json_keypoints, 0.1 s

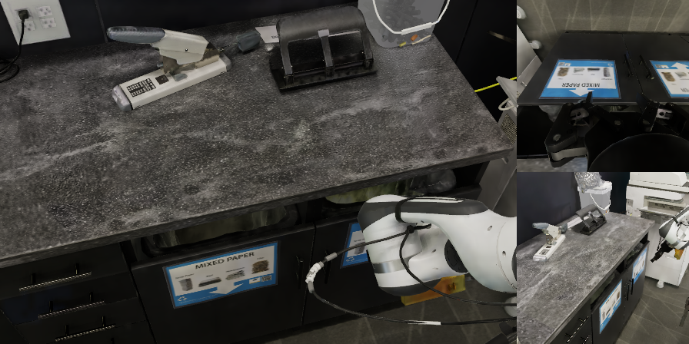R 435 -410 -129, 52 -15 -84, 28 96 0, 88. Camera -7 204 1036, 53 -31 -79, -51 -86 0
{"arm": {"points": [372.7, -391.5, -27.9, 419.5, -462.0, -128.7, 449.7, -358.1, -129.2]}}

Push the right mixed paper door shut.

{"done": true}
